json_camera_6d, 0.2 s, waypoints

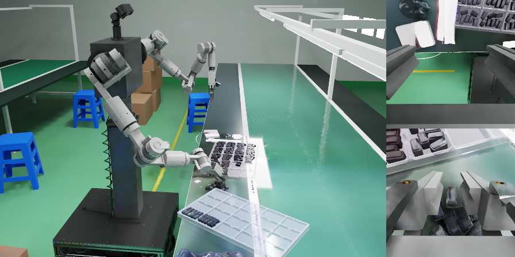R 148 265 1880, 37 44 82, 85 18 -49, 22. L 124 -187 2333, 2 94 34, -12 34 -94, 74. Camera 923, 0 -94 -34
{"right": {"position": [0.148, 0.265, 1.880], "rotation": [0.360, -0.879, 0.312, 0.855, 0.177, -0.487], "gripper": 0.022}, "left": {"position": [0.124, -0.187, 2.333], "rotation": [0.993, 0.021, -0.115, -0.115, 0.335, -0.935], "gripper": 0.074}}

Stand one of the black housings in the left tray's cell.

{"right": {"position": [0.149, 0.270, 1.881], "rotation": [0.364, -0.878, 0.310, 0.855, 0.182, -0.486], "gripper": 0.023}, "left": {"position": [0.124, -0.188, 2.335], "rotation": [0.993, 0.021, -0.114, -0.114, 0.336, -0.935], "gripper": 0.074}}
